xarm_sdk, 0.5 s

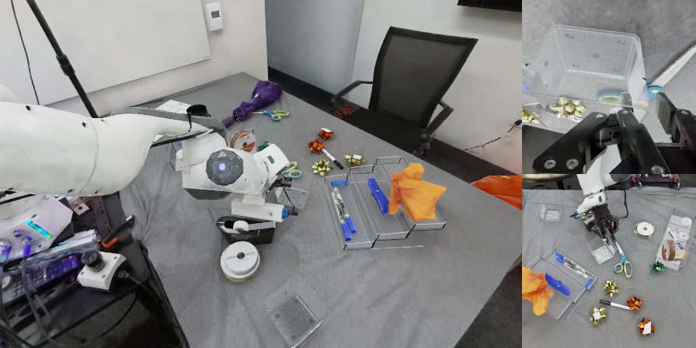R 606 -271 63, 60 32 -73, -56 83 -9, 30. Camera 263 -724 617, 40 62 -67, 81 -58 -6
arm.set_servo_cartesian([606.3, -270.7, 62.6, -172.9, 42.5, -141.2])
arm.set_gripper_position(289)

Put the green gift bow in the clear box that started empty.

arm.set_servo_cartesian([609.7, -272.9, 68.7, -171.7, 42.8, -140.9])
arm.set_gripper_position(286)
